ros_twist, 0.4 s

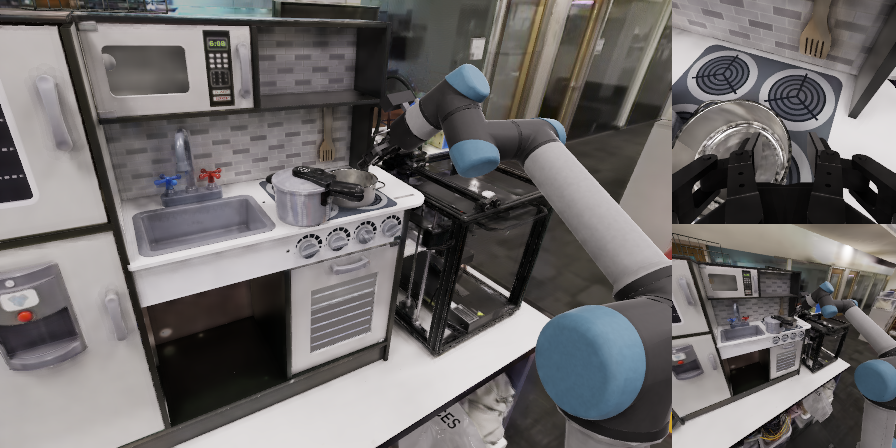R 760 -74 606, 70 12 -71, 17 -98 0, 40. Camera 143 555 920, 66 -57 -48, -63 -77 4

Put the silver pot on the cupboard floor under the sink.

twist: {linear: {x: -0.001, y: 0.001, z: -0.048}, angular: {x: 0.00, y: 0.00, z: 0.00}}
gripper: {position: 0.040}
